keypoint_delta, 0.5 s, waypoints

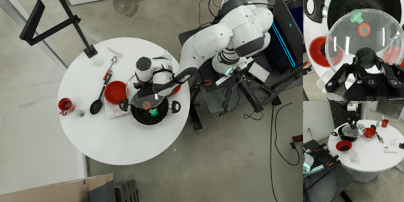R -40 1242 438, 0 100 0, -97 0 -23, 47. Camera 1430, 0 96 27, 100 0 0

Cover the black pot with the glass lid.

R513497439460500486538500514
